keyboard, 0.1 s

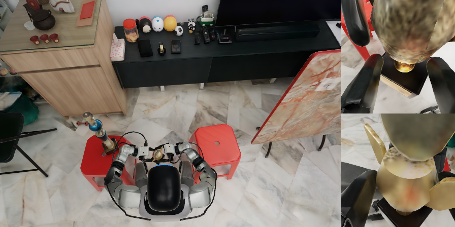R -92 1100 350, -94 33 -12, -18 -13 98, 60. L -111 1139 356, 84 54 -2, -9 10 -99, 46. Camera 1316, -1 87 49, 100 2 0

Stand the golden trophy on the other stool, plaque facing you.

R> x41 L> d4 f2 x1
